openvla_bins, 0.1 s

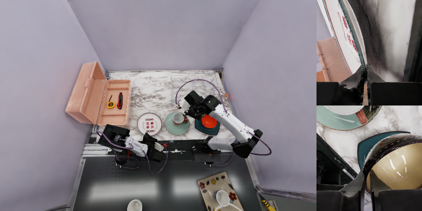R 240 75 817, -9 26 96, 44 -86 28, 7. L -80 219 935, 17 -48 86, -10 86 50, 5. Camera 950, 0 -49 -87

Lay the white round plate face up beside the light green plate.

128 128 128 128 128 128 0 128 128 128 128 128 128 0
